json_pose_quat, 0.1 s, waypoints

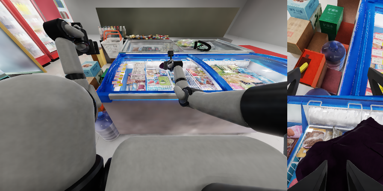R 810 -157 30, 91 11 -40, 12 -99 1, 25. L 621 400 201, 81 25 -54, 29 -96 0, 89. Base. Camera 65 61 369, 70 0 -71, -1 -100 0
{"right": {"position": [0.810, -0.157, 0.030], "rotation": [0.028, -0.833, -0.054, -0.549], "gripper": 0.025}, "left": {"position": [0.621, 0.400, 0.201], "rotation": [0.070, -0.867, -0.130, -0.475], "gripper": 0.089}, "base": [0.000, 0.000, 0.000]}

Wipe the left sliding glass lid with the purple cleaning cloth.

{"right": {"rotation": [0.026, -0.836, -0.052, -0.546]}, "left": {"position": [0.621, 0.399, 0.201], "rotation": [0.070, -0.865, -0.125, -0.481]}, "base": [0.030, 0.000, 0.000]}
